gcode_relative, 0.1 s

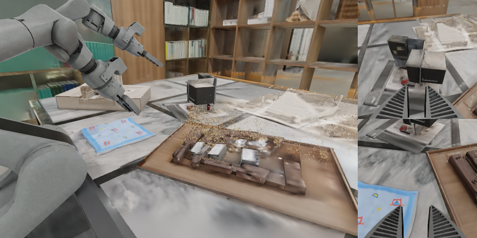R 378 51 161, 61 16 -78, 23 -97 -2, 44. L 616 218 308, 81 -12 -58, -16 -99 -2, 29. Camera 62 -642 433, 57 72 -39, 78 -62 0

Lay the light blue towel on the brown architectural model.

T1 G91 G1 X0.8 Y7.3 Z-21.7 A0.0 B0.0 C0.1 S45.4
T2 G91 G1 X15.5 Y-3.5 Z-4.8 A0.3 B0.9 C-0.6 S29.9
